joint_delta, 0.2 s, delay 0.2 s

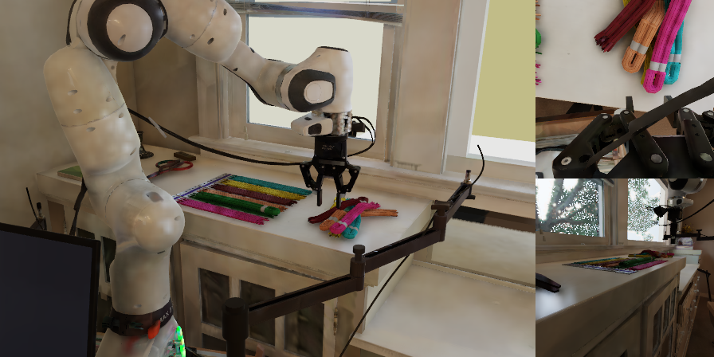R joints -38 -18 -7 -139 -2 123 142, 316 -320 90, 2 -1 -100, -9 -100 1, 41. Camera -790 -459 513, 92 24 -32, 25 -97 1

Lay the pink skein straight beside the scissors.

R481524499526502484576501
